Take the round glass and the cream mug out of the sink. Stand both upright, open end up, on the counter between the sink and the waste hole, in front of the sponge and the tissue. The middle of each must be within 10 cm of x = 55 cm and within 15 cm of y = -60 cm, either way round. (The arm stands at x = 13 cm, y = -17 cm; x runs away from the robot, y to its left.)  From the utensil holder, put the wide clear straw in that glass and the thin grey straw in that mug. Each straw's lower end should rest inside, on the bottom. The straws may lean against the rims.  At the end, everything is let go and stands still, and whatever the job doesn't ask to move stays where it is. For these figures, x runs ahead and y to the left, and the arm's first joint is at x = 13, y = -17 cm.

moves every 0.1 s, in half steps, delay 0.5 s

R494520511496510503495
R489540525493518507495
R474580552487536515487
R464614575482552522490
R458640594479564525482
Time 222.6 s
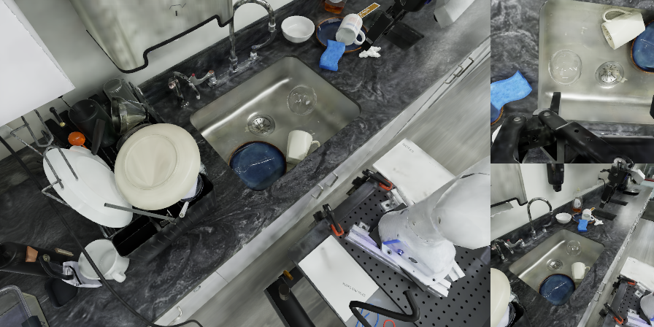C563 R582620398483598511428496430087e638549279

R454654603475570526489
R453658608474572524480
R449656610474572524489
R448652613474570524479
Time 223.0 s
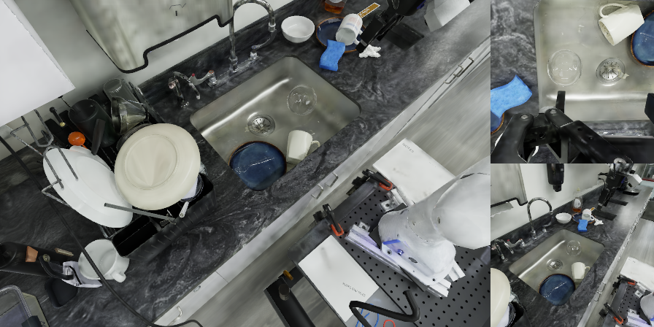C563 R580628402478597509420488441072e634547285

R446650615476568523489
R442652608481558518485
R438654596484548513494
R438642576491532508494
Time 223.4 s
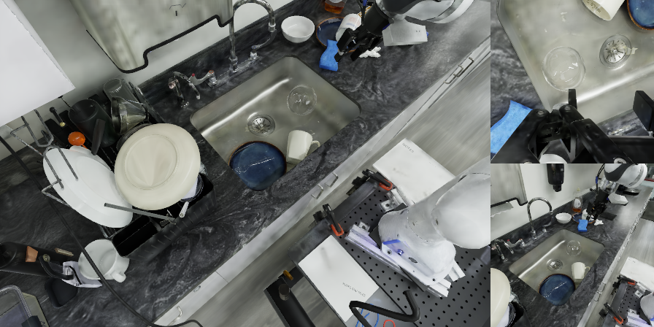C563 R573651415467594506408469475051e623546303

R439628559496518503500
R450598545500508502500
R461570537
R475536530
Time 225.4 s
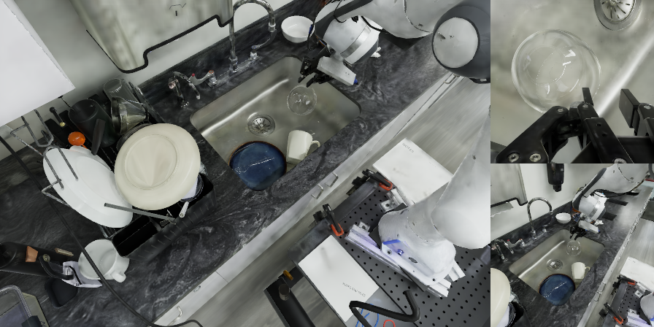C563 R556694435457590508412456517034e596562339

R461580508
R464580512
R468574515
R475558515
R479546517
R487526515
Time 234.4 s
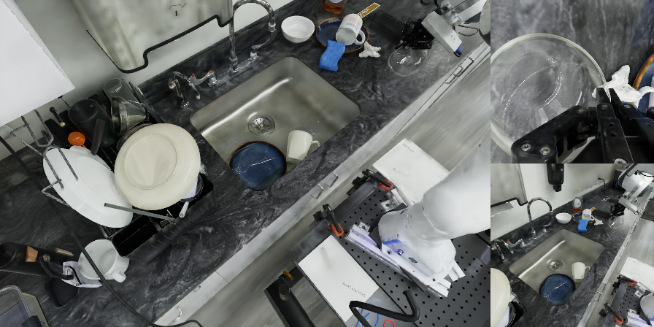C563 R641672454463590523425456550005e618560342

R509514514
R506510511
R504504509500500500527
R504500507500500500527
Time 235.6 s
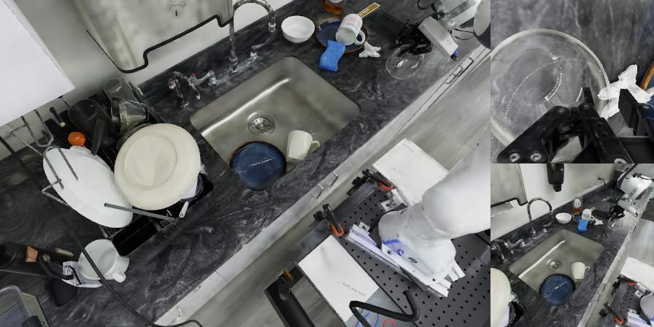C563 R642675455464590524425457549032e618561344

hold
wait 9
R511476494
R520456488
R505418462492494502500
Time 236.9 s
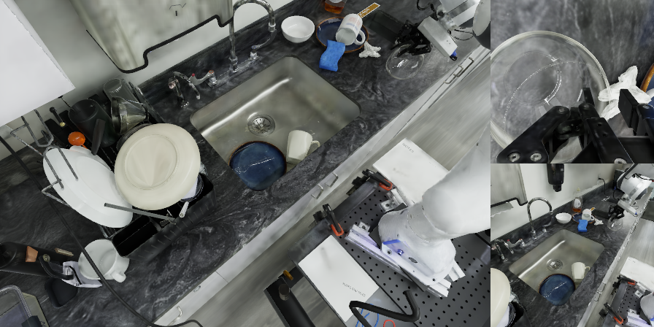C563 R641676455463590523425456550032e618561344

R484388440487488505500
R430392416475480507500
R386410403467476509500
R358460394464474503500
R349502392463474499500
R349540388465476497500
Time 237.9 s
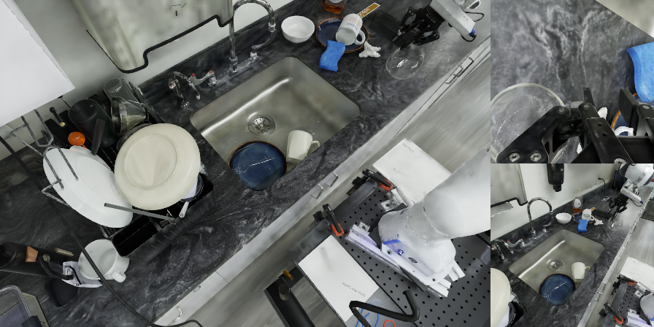C563 R625657438458591497419464546032e618555333

R367562388471478488500
R369568390472478485504
R372574393472478483500
R374582401472478481505
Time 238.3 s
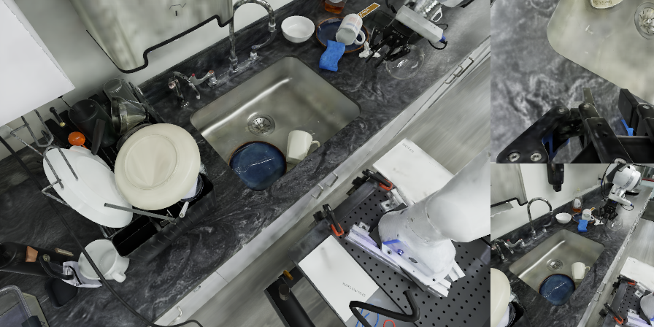C563 R602667422462589475413475542032e613554332

R373588410473478479500
R376600444478480482500
R377610476483484485500
R393608516488490490500
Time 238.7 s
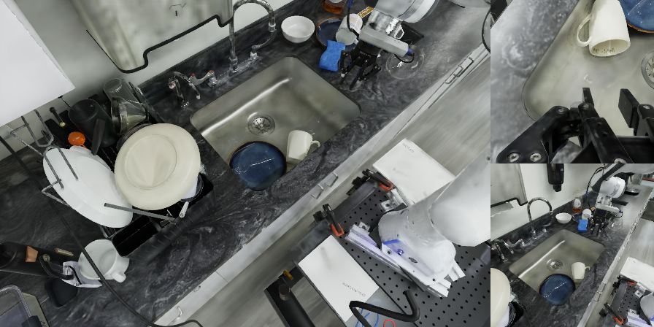C563 R580675406471586458407486535036e606556332

R404604542493496495500
R426584550
R442564547
R462538532
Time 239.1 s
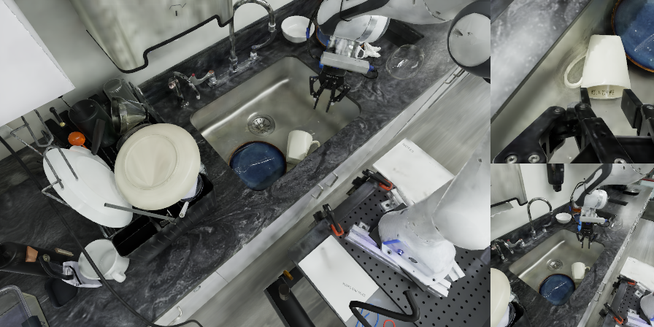C563 R561688394484582445403498526038e596562337

R471518520497504505500
R480504510497504505500
R483498506497504507500
R486498503497504507500
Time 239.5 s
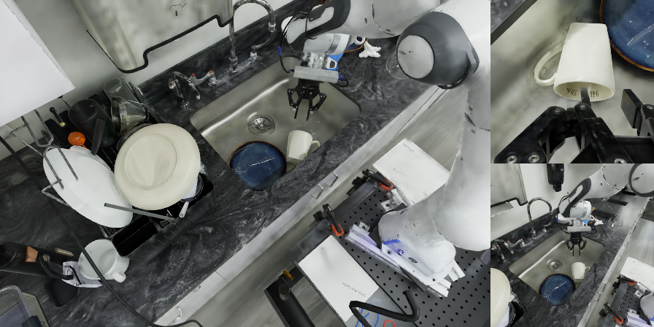C563 R550702398489581443403503523038e587572345

R486500501497504505500
R490502500
R492504500
R496504499
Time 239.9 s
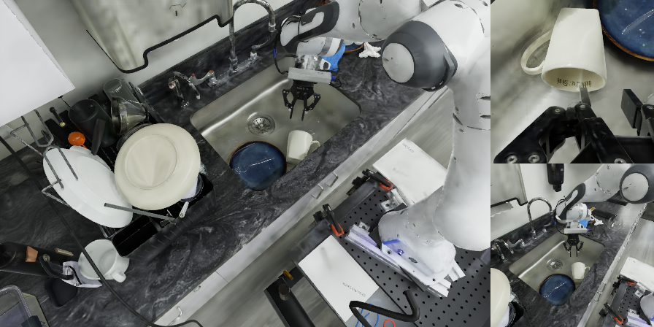C563 R548704400489581443403503523038e584576348

hold
hold
hold
hold
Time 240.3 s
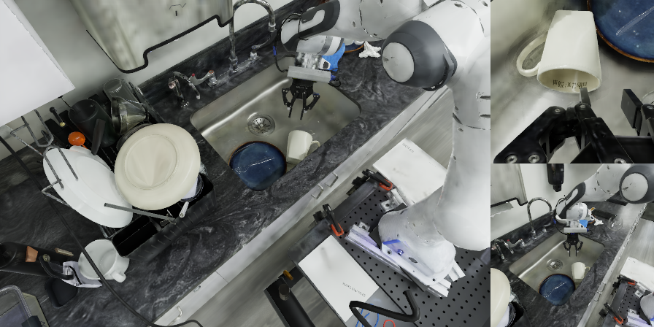C563 R547703400486580442403502525038e585576348

hold
R500524498
R499548496500498502500
R496574482
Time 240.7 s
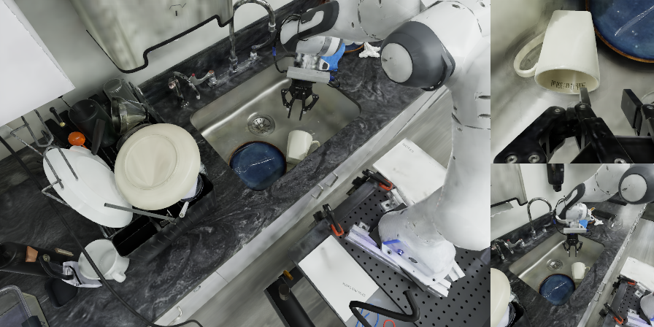C563 R546704400486580442403501525038e584577349

R492594473
R489590466
R490576459506498501500
R492552463506498501500
R495534466508498500500
R498518478508498500500
R502510487508498500500
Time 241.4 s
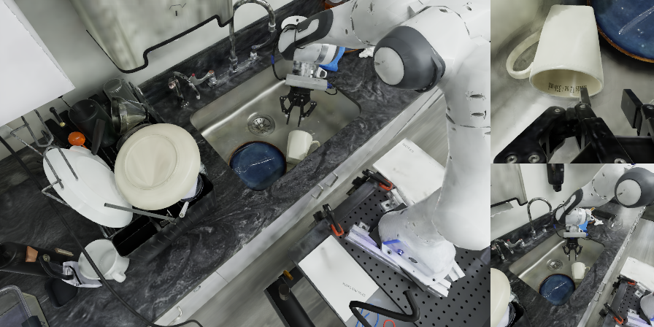C563 R545714396486578439403501525038e583581351

R503506493508498500500
R505504497508498500500
R505504497508500500500
R505504497508500498500
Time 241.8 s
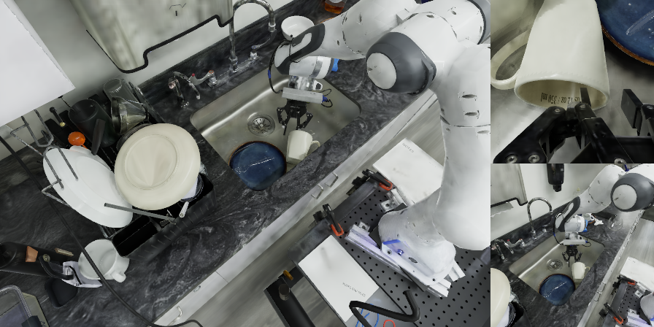C563 R543721391486578439403501524038e581583352

R505500495506500499461
R503496495504498499461
R504494497504498499465
R504494501502500500475
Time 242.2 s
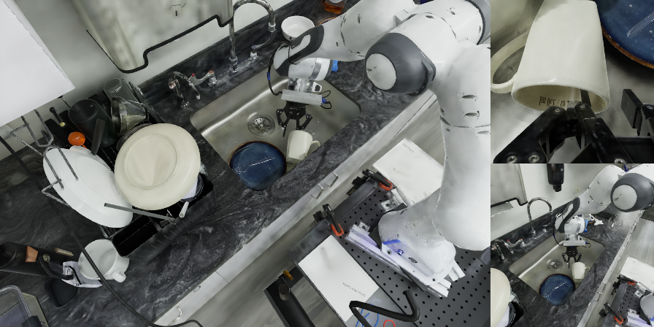C563 R543721391486578439403501524038e580583351

R504496501500500500484
R504500501500500500491
R502500500498500500491
R502500500498500500491
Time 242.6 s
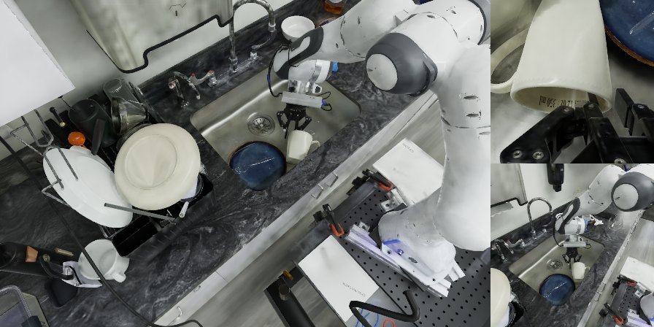C563 R543722390486580441403501523016e580582350

hold
hold
hold
hold
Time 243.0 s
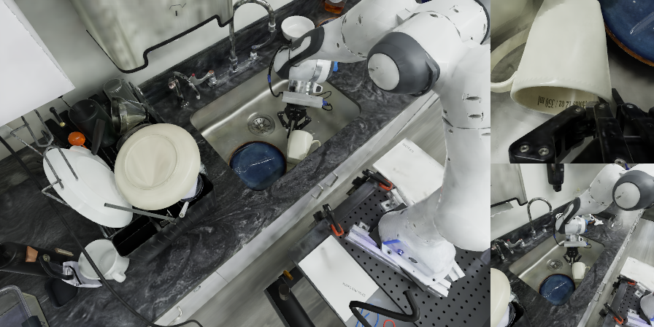C563 R544721391486580442403500524009e580581350

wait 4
R502478508
R503456516
R506408531502500498491
R507362545503500495491
R513322542512500481491
R517302533522504467491
R518294517532506455491
R516296501536506448491
R528306496544506444491
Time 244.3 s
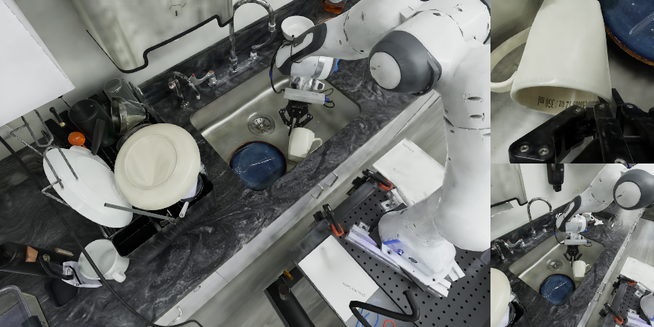C563 R545715393486580442403500523009e582578348

R541316500550508443491
R571350518558508445491
R595378534565508450491
R619422551572506455491
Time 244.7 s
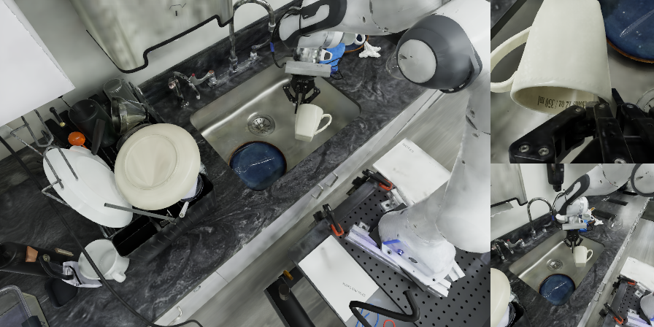C563 R548687400500588452404513525009e587566337

R631456563578502462491
R637480572582496471491
R638490574582490481491
R636492574578482494491
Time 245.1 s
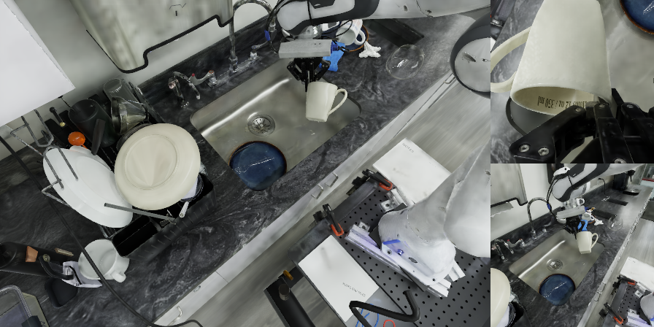C563 R557663403526593476411533532009e595555323

R631488573575474507491
R629488570569470517491
R623488565566466521491
R598506551551470520491
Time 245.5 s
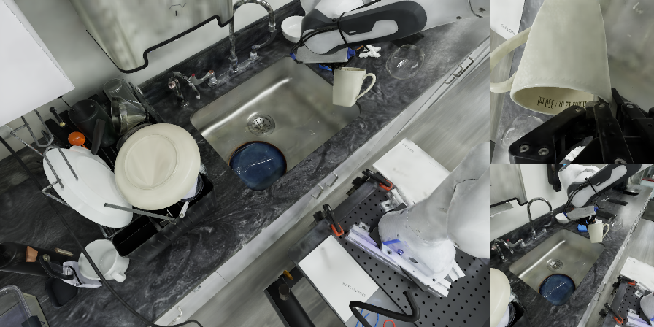C563 R581658415548587510420538547009e607549315

R572524540539476519491
R533532530523482514491
R506534529514488509491
R483520528507490507491
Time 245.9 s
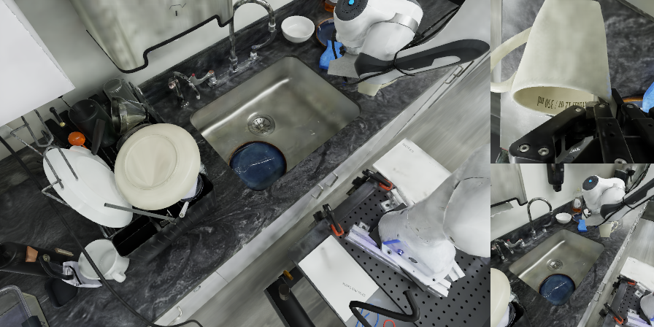C563 R606659428546576546415522548009e619547310

R473508528505490505491
R471494530505490503491
R474486532507492503491
R476482531507492505491
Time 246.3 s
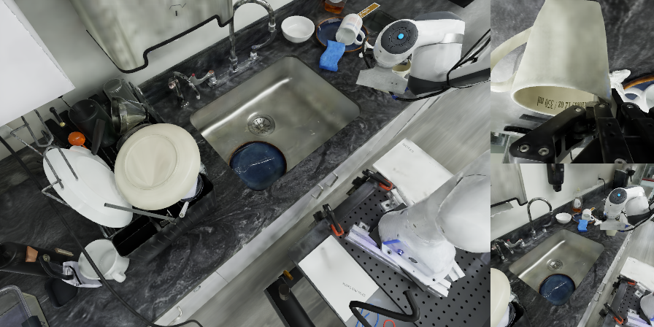C563 R620665430538571559411510544009e625546308

R475482530507492505491
R479486525507492503491
R487492515504496501491
R493498507
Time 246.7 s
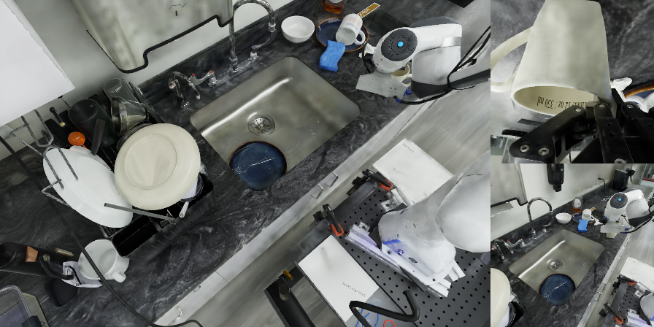C563 R620668430537572559411510544009e623547311

R496502501
hold
hold
hold
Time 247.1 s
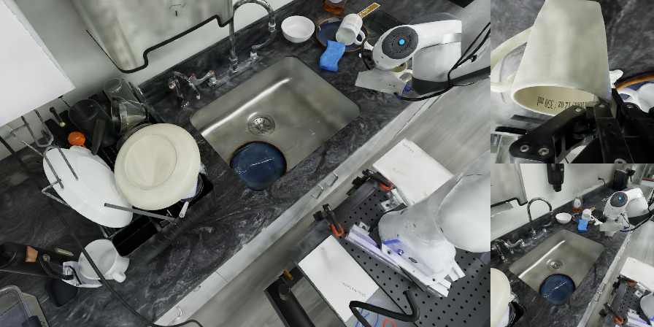C563 R617666434534570562409507541009e622547312

hold
hold
hold
hold
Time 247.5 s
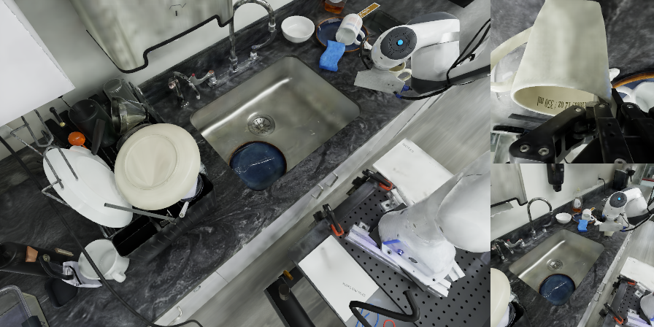C563 R617666434534570563409507541009e621547312

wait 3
R500508498
R500520498498500500491
R499530496
R499538496496500499491
R500532498
R500522500
R499512504
R499504506
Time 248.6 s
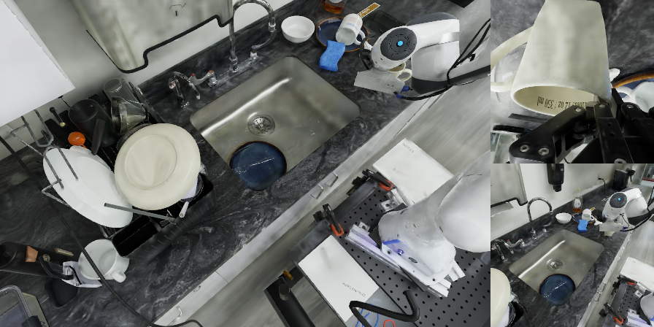C563 R617667434534570563409507541009e621547313

R499502506
R499502506
R501502506500500500525
R501502504500500500525
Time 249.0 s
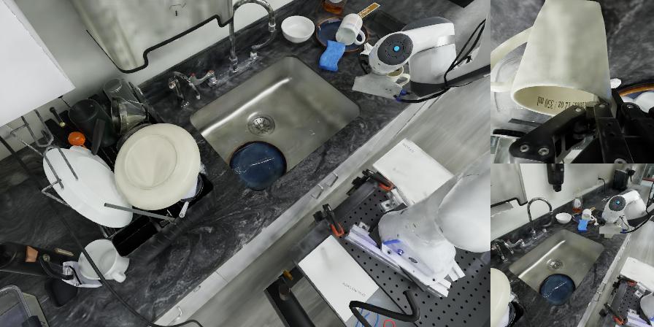C563 R617671433534571561409508541009e619548315

R500502502500500500524
R501508496498500500515
R501510494496500501506
R501510494
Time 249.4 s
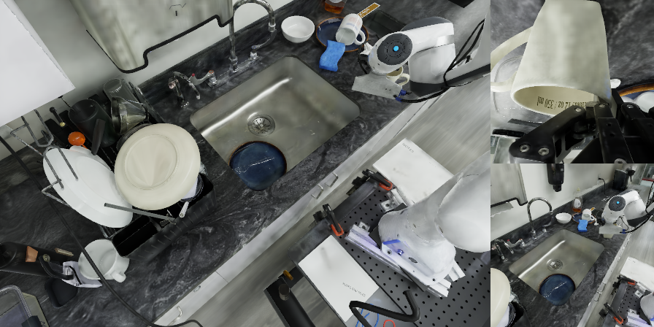C563 R617671434534571562409508541010e619548315

R501508494
R501504496
R501502496
hold
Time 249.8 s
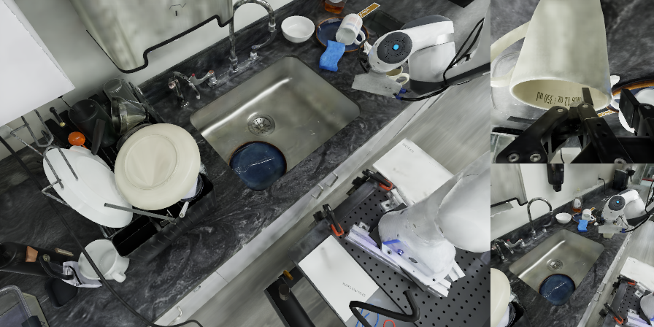C563 R617670435534571562409508541034e619548316

hold
hold
hold
hold
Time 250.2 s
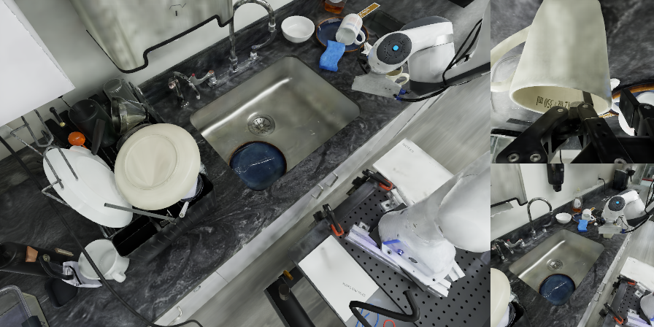C563 R617671434534571562409508541034e618548316

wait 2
R493480485
R487460474
R470418451
R455382428
R426368407496494499500
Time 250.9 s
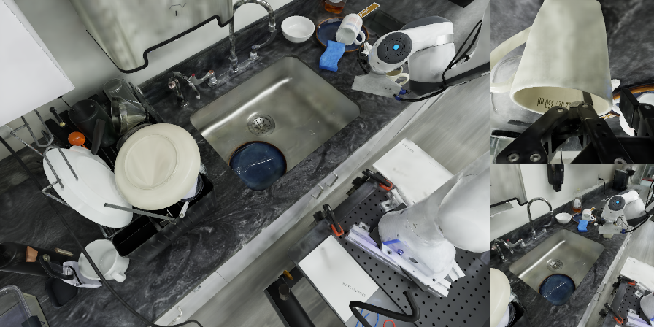C563 R617671434534571561409508541034e619548315

R406368391490490500500
R393378385484486499500
R387388384481486498500
R385396389479484498500
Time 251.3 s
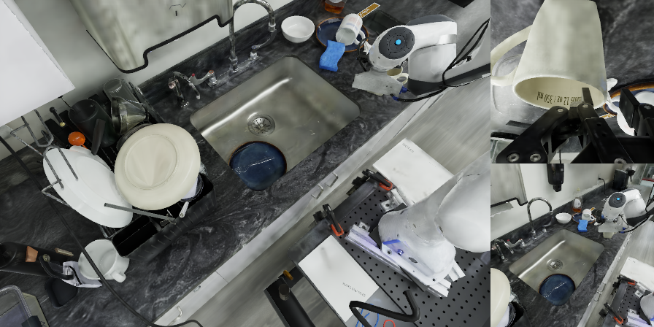C563 R613665431533573560409508541034e624547309

R384402393479484496500
R385406397479484496500
R384406401479486496500
R382412402477486497500
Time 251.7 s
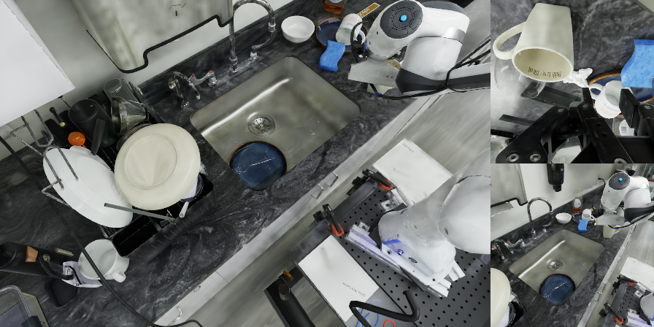C563 R596647418528578557406509534034e637547293

R380418400474486495500
R379428396474484495500
R378434392472484493500
R375446389472484493500
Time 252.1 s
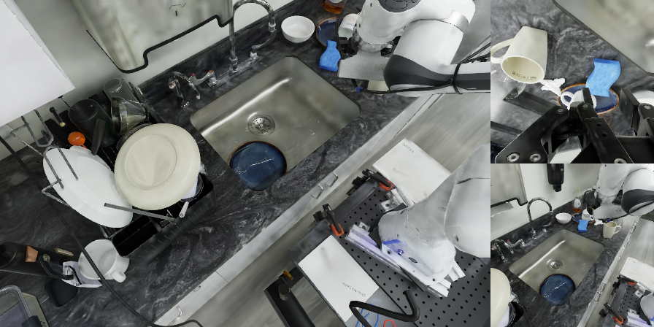C563 R576633402521584550403510523034e644549287

R375456387470484492500
R374468383470482492500
R374476381470482492500
R375484379470482492500
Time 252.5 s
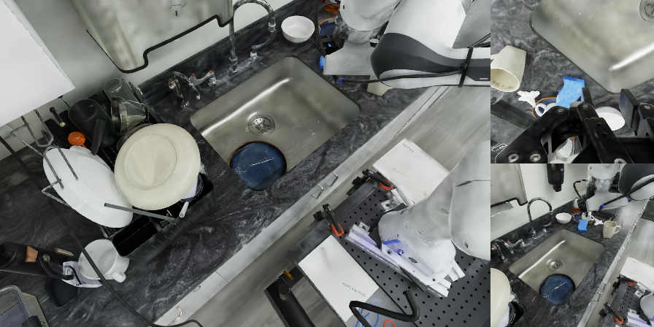C563 R557623386513590540401510511034e644549288

R376490374470482492500
R378494372469482490500
R378496372469482490500
R377496370469480490500
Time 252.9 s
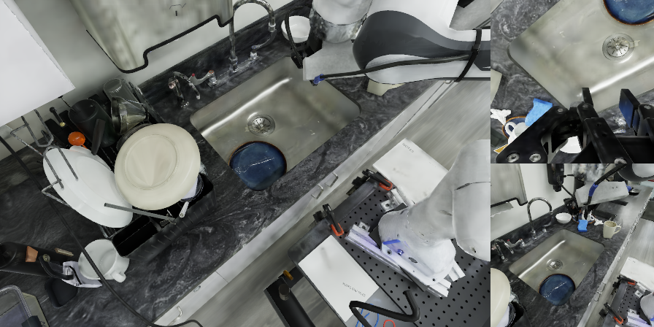C563 R537617367508596527400509497034e638547292

R376498370469480490500
R376498370469480490500
R376500370469480490500
R376504370474482491500
